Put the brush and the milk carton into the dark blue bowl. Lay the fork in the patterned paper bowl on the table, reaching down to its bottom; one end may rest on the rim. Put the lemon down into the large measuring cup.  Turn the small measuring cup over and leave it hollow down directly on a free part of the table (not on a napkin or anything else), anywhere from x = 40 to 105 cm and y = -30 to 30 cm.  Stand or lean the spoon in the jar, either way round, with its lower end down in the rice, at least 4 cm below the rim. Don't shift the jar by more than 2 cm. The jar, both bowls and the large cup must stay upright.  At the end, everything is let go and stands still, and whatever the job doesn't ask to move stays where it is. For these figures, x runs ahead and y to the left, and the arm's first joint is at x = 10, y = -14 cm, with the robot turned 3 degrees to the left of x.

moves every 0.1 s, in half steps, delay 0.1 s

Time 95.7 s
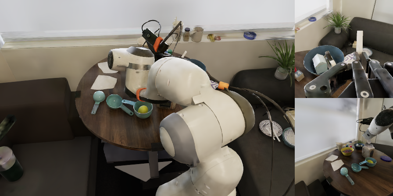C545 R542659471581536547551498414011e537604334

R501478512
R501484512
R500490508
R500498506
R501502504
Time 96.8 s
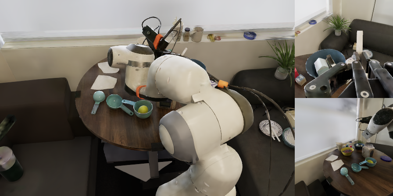C545 R542657473581534547550500414011e537604336

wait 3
R494526493
R487550491
R489552488
R487562489
R489560488
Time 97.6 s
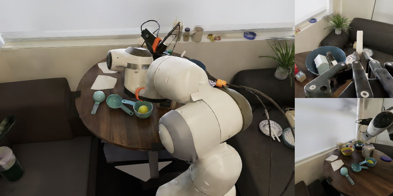C545 R541661472581535547550500414011e536604337

R489558488
R489552488
R491544490
R494532491
R494526491
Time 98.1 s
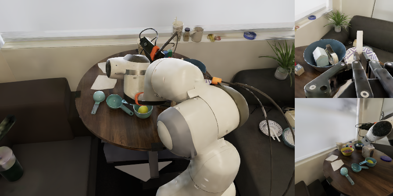C545 R539670471581535547550499414011e536605339

R494524491
R494526491
R493528489
R493528489
R494524491
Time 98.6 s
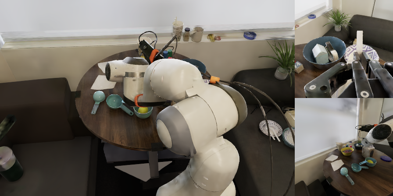C545 R538673471581535547550500413011e535605340

R496518493
R496512493
R498510492
R498508492
R498506494
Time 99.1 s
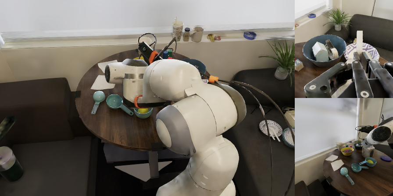C545 R538675470581535547550500414011e535605341

R501504496
R503502497
R506500498
R504498501
hold
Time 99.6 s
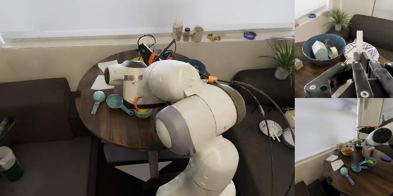C545 R537676470581534547550500414011e535605341

hold
hold
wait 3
R500498500501500502529
R500498500501500502529
R500498500501500502528
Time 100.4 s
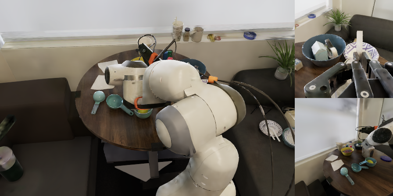C545 R538676470581534547550500414016e535605341

R500500500501500502519
R500502500501500502510
hold
hold
R500504500
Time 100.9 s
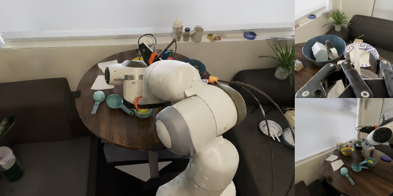C545 R538675470581534547550500414040e535605341

R500504500
R500504500
R498504501
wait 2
R485494491
R473484482
R446458469
R426434455
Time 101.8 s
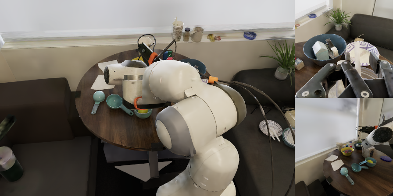C545 R536675469581535548551501414040e535605340

R428402453
R437382457497502495500
R459388469495502495500
R474404478493504496500
R488440487493504496500
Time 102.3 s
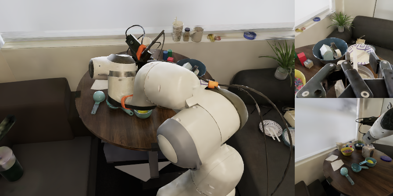C545 R525659463580534550552504414040e535604334

R494468491493504496500
R497488495493504496500
R497494495493504496500
R497494495493504496500
R493494498495502497500
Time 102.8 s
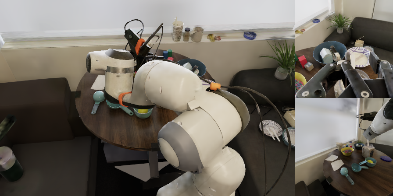C545 R524654462580534548551503414040e535604332

R492496500
R494500502
hold
hold
hold
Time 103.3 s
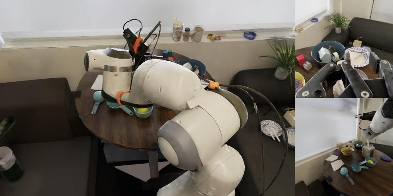C545 R523653461581535547550500414040e535604333

hold
hold
hold
hold
hold
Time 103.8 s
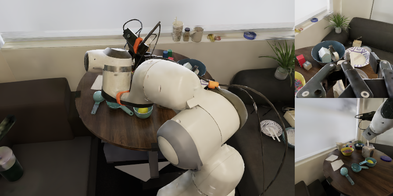C545 R523654462581535547550500413040e535604333

hold
hold
hold
hold
hold
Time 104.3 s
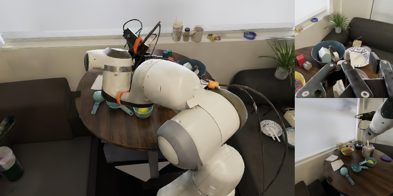C545 R523654462581535547550500413040e535604333

hold
hold
hold
hold
hold
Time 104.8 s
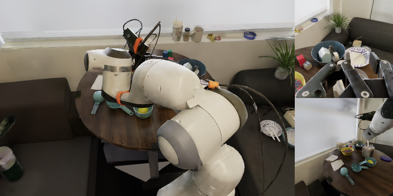C545 R523654461581535547550500413040e535604333

done
